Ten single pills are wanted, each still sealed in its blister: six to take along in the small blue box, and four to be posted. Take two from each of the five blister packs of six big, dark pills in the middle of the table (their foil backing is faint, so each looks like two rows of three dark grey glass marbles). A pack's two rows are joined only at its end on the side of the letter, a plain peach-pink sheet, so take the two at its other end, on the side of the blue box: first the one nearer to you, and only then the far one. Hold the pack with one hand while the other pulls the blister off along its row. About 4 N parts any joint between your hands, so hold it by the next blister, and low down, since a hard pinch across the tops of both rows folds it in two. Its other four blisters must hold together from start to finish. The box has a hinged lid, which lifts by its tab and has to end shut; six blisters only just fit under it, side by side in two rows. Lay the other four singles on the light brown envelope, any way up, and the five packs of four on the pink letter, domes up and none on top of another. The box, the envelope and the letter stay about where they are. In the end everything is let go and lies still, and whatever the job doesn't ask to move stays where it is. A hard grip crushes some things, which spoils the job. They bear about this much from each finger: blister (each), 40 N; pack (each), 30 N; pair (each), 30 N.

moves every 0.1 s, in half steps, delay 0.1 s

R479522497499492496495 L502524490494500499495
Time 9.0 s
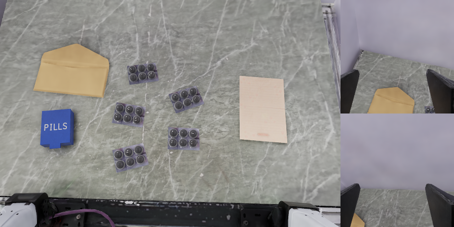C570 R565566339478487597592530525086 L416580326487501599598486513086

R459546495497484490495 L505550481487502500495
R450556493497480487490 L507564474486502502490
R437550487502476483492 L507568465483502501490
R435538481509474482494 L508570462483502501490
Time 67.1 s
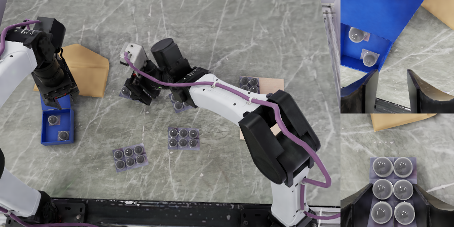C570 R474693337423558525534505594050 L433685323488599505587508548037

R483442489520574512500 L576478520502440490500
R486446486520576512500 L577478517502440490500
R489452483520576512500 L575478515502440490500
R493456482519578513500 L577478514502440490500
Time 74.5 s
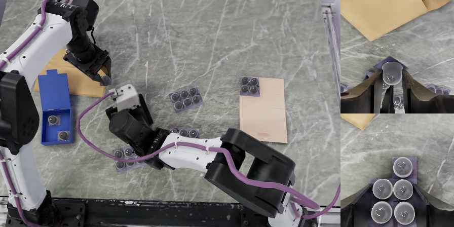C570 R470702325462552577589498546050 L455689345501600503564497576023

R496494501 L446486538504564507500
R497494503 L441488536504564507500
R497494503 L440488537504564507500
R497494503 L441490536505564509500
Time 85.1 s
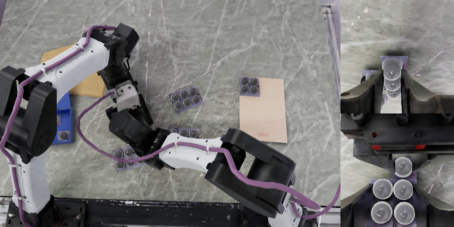C570 R470702324462552576589498546050 L471700329501600501589499545022

R497496503 L494502505
R495496504 L491502511
R495494504 L487500519
R495494504 L483498527
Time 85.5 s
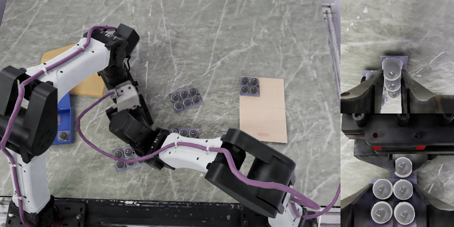C570 R470702324462553576589498546050 L472701329500600500589500545022

R495492507 L480494538
R495492507 L476490546
R497492505 L463468544507502499500
R497494505 L450448540508502501500
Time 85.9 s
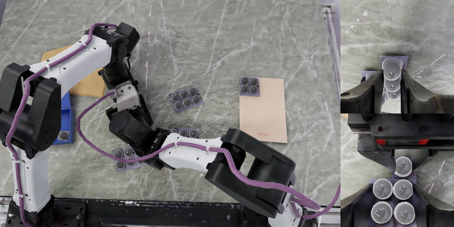C570 R470702324461552576589499546050 L471701330500600496589502545022

R500474500 L421428521511508504500
R505460493 L408406499511516504500
R527446488498490494500 L405400480511524504500
R547434487496482493500 L404400466512528505500
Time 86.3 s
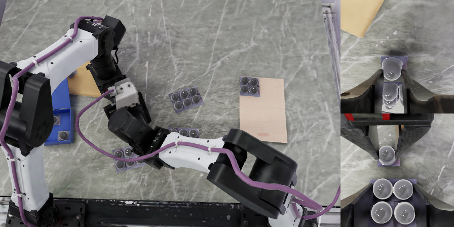C570 R469697326460548578589501545050 L461698332498600497590503544022

R560440484495474491500 L408418459509528508500
R584476482491466486500 L410438455505530509500
R600512482489460481500 L410446455505530509500
R604536475486456477500 L409448456505530509500
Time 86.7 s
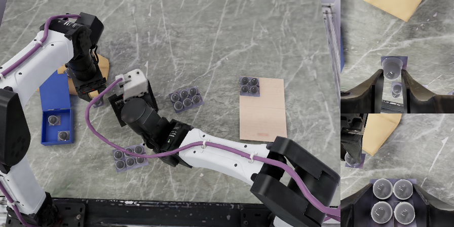C570 R477679327452543577585502553050 L447689325494600500594506533022

R599538475486452480500 L407448455506530508500
R589528472488448486500 L409452456509530508500
R586524472488446489500 L409456454509530508500
R586530469489444491500 L410464455509530508500
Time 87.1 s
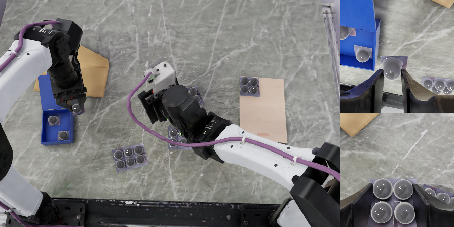C570 R493678329444545569577498564050 L435686318490600500597509523022

R584534466488442492500 L411470459509530508500
R583540459485440489500 L413476461509530508500
R581544453484440490500 L427492472511524507500
R581546448482438491500 L443504482511518504500
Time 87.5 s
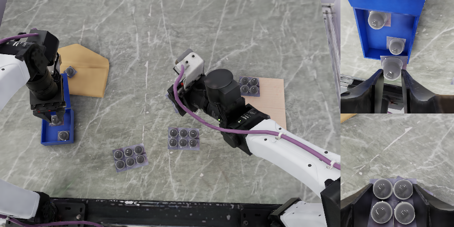C570 R506676332435544562567495574050 L424685311488599500598512515022

R582550442481438493500 L457514492513514503500
R581552440478438492500 L471516503513510500500
R578548437478438495500 L482512510514508501500
R572538440479436500500 L489506517516506500500
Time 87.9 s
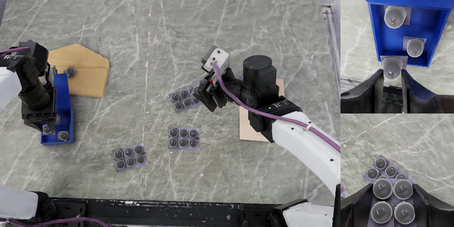C570 R524678333427549548551491586050 L418690306487599500599513510022

R569530445480436504500 L491504518516506500500
R567538444475438505500 L492504515513504500500
R567544434472438507500 L493504514511504501500
R565542428471444512500 L493498514510502499500
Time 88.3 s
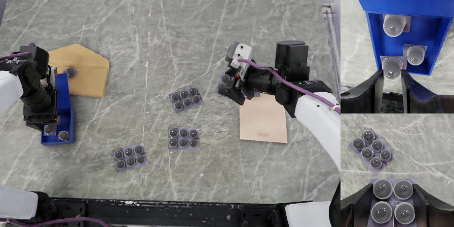C570 R538677336423552536534487593050 L418693307487599502599513509022

R562538425470450514500 L492494512510502499500
R555530423471456519500 L492492509508502501500
R528520422471466522500 L494492508507502499500
R514522426472476526500 L492490506506502501500
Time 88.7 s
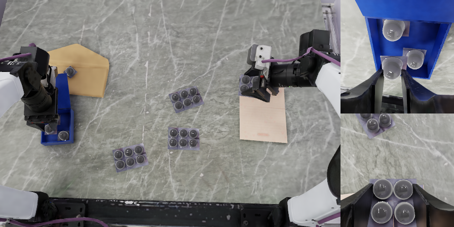C570 R553682336421558520516487598050 L418693308487599504599513509022

R502524431472484529500 L492490506506502501500
R500526440472490529500 L492490506506502501500
R500522450473496527500 L495490507506502501500
R487518453473498527500 L497490505506502501500
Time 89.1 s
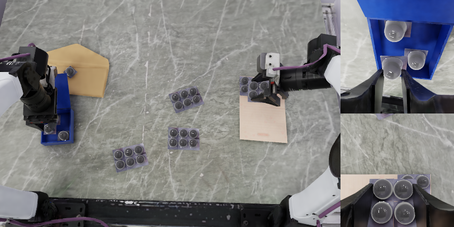C570 R560688333420559513507488599050 L417693308487599504599513509022

R477514457475498526500 L498492504
R473516458475500526500 L500496503
R473516458473502527500
R473518458473502527500
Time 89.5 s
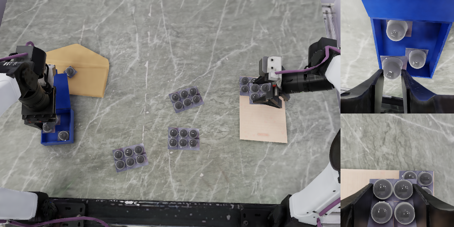C570 R560689333420559512505488599050 L417692308487599507599513508022

R473520458473504527500
R471524456473504527500
R471520456473504527500
R471516453472504526500
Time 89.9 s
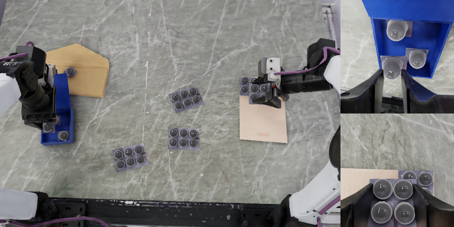C570 R560691333420559512505487599050 L417692308487599507599513508022

R470512452471504527500
R470510452471504527500
R470510449471504527500
R470510449471504527500
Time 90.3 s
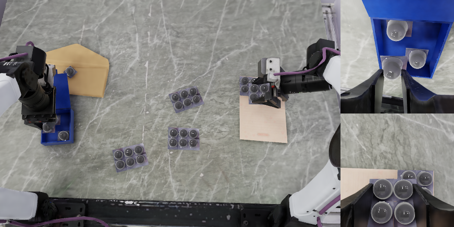C570 R560692334420559512505487599050 L417692308487599507599513508022

R471506453472504526500
R476496462478504521500
R481486474486504517500
R486484483492502512500
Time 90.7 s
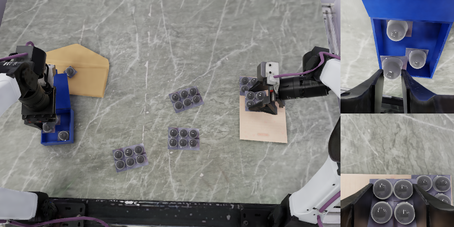C570 R558695329416554508506496600050 L417692308487599507599513508022

R491488489494502508500
R496492495
R499496498
hold
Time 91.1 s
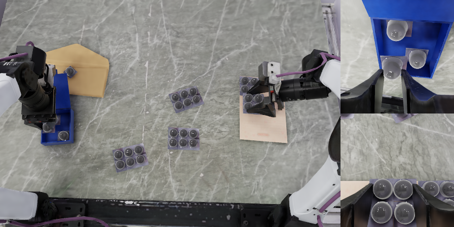C570 R556693327413549506508500600050 L417692308487599507599513508022

R503498503
R503500503
R503500503
R503500503
R503498503
R503498503
R503500503
R503498503
R504514502 L502504499
R505530503 L502510499
R505544503 L502520499
R504558499 L500528503
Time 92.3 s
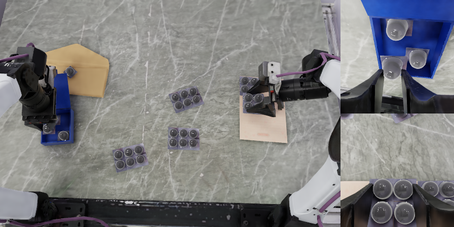C570 R557693328413549507508499600050 L417693308487599505599513508022

R503562497 L499530506
R503558497 L499530508
R503546500 L500522516
R503538500 L500516521
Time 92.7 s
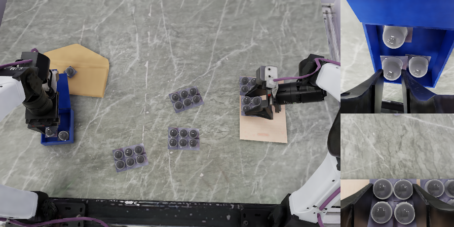C570 R557699328413549507508500600050 L417698307487599504599513508022

R502532499 L499512524
R502528496 L499508527
R501526494 L499502524
R502524493 L500498521
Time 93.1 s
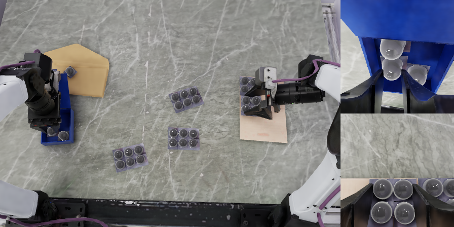C570 R557700328414550508508498600050 L417700308487599504599513508022

R501524492496498498514 L500498521
R501524492496498498508 L500498521
R501520492496498498506 L498498520
R502514496 L498498520507500499500
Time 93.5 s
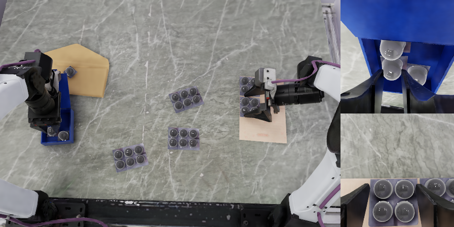C570 R557702328413549507508499600060 L417700308487599503599513508022

R502506499 L500498518507500499500
R503504500 L500498518507500499500
L500498518507500499500
L500498516507500499500
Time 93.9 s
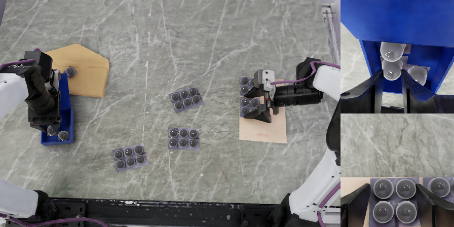C570 R557703327414550506507500600059 L417700309487599504599513508022

L501498510
R498476501500500500509 L501498504
R497454500500500500509
R478432502500492500507
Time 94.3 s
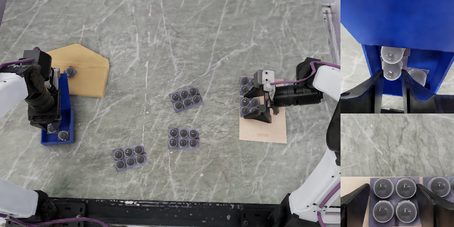C570 R557703327414550506507500600064 L417700310487599505599513508022

R460410508500484500500
R448398515504478499500
R425408510503474500500
R412424501501472502500
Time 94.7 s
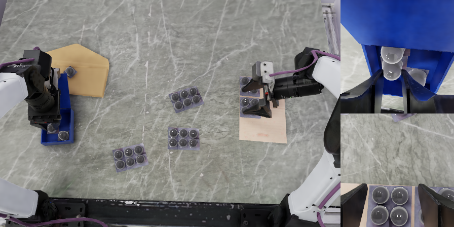C570 R553695330414551501501500600067 L417700310487599505599513508022

R405436499498474501500
R428450498498482501500
R427456503496482501500
R424462503493484501500
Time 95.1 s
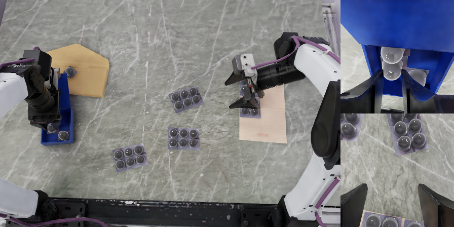C570 R541689330415551490486497599067 L417700310487599505599513508022

R411462509493480501500
R422474500491484502500
R422482497488484502500
R422484497488484502500
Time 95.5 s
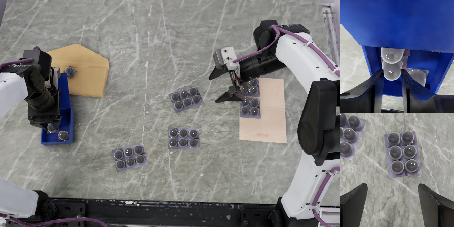C570 R530686332417552481475495597067 L417700311487599506599513508022

R411480506491482502500
R422480500491484502500 L501500494
R432494494490490501500 L501500489
R450506493490498501500 L500500484493500501500
